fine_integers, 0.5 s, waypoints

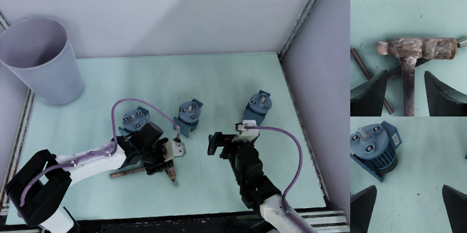R 310 -186 147, 94 18 -29, 14 -98 -17, 90. L 245 26 32, 13 -56 -82, -97 -23 0, 50. Camera -41 -21 926, 47 0 -88, 4 -100 2
30988,-18611,14718,-23598,-123,-17188,9000,24507,2563,3218,21089,-16633,6602,4991

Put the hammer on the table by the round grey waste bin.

30993,-18611,14729,-23595,-122,-17191,9000,24186,2918,2476,21180,-16706,6530,1010
